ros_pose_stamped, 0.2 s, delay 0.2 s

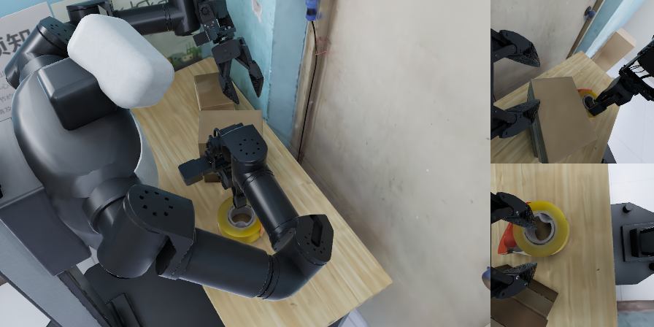R 292 -16 98, -1 1 -100, 8 100 1, 61. L 453 155 239, -4 -72 -69, -68 53 -51, 60. Camera -31 -591 1217, 30 48 -82, 84 -54 0
right_pose: {position: {x: 0.2922, y: -0.0165, z: 0.0978}, orientation: {x: -0.039, y: -0.999, z: -0.003, w: 0.003}}
right_gripper: {position: 0.0613}
left_pose: {position: {x: 0.4527, y: 0.1547, z: 0.2392}, orientation: {x: 0.328, y: -0.858, z: 0.361, w: 0.161}}
left_gripper: {position: 0.0605}

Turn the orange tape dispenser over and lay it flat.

right_pose: {position: {x: 0.2976, y: -0.0102, z: 0.1004}, orientation: {x: 0.001, y: -1.000, z: 0.000, w: -0.016}}
right_gripper: {position: 0.0595}
left_pose: {position: {x: 0.4527, y: 0.1547, z: 0.2392}, orientation: {x: 0.328, y: -0.858, z: 0.360, w: 0.161}}
left_gripper: {position: 0.0597}
